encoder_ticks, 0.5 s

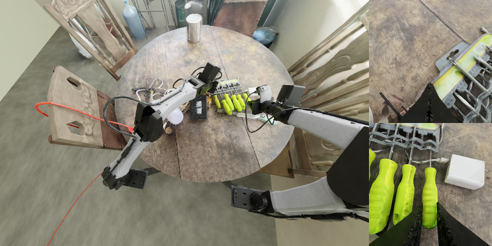R joints -6 112 62 0 -21 -24, 472 -300 32, 62 29 -73, 42 -91 -1, 21. L joints -36 158 142 -29 -11 -11, 575 -72 44, 67 -27 -69, -37 -93 1, 0. Camera 122 -20 589, 32 12 -94, 14 -99 -8
1979,3327,2753,2042,1805,1779,21,1636,3848,3669,1722,1928,1928,0

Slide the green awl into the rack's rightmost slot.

1997,3368,2794,2069,1806,1801,11,1632,3850,3663,1713,1925,1926,0
